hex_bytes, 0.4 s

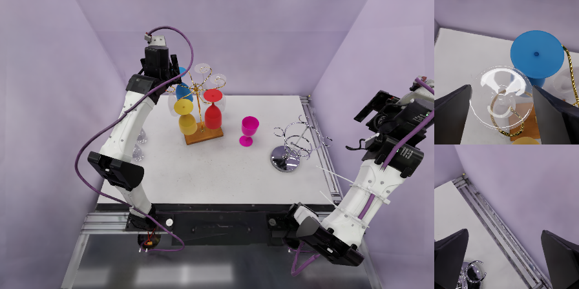R 510 439 361, 58 26 78, 80 1 -60, 85. L -210 479 607, -19 37 91, 98 -1 20, 70. Camera 858, 0 86 51, 100 0 0

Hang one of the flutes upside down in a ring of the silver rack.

8008008008008008000FD8198658367DD78F89E5CD
